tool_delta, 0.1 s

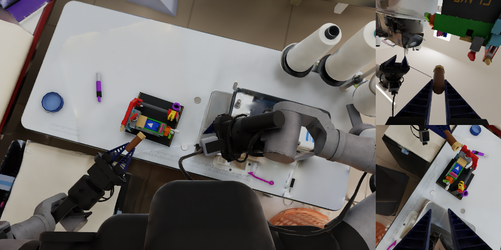R 55 920 129, -58 81 2, -27 -22 94, 31. L -176 988 111, 71 -8 70, -68 17 71, 22. Camera 1159, 0 98 18, 100 0 0

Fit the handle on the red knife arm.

R500500500500500500501 L505505489491497483478
